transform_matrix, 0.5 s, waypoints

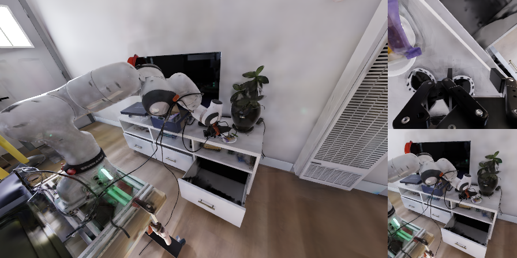R 657 -283 511, 14 19 -97, -72 69 3, 63. Camera -98 -589 1121, 72 44 -54, 48 -87 -7
matrix: -0.676 -0.724 0.141 0.657 -0.700 0.690 0.186 -0.283 -0.232 0.027 -0.972 0.511; gripper: 0.063

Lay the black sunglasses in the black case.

matrix: -0.677 -0.717 0.167 0.667 -0.696 0.697 0.173 -0.288 -0.241 0.001 -0.971 0.506
